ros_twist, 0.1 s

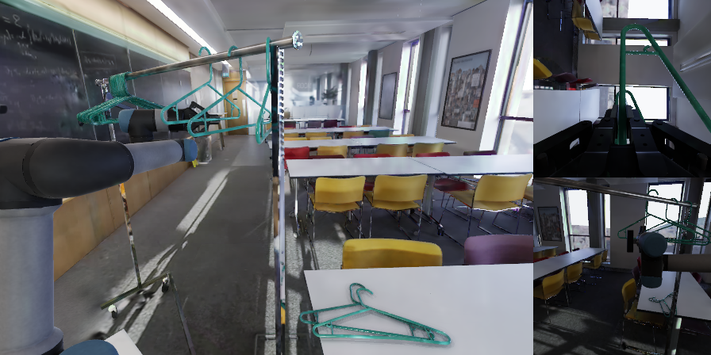R 507 347 664, 91 -41 -3, 3 1 100, 9. Camera 37 -504 723, 61 74 -28, 77 -64 -3

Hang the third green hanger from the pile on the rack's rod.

twist: {linear: {x: 0.001, y: -0.002, z: -0.012}, angular: {x: 0.00, y: 0.00, z: 0.00}}
gripper: {position: 0.000}
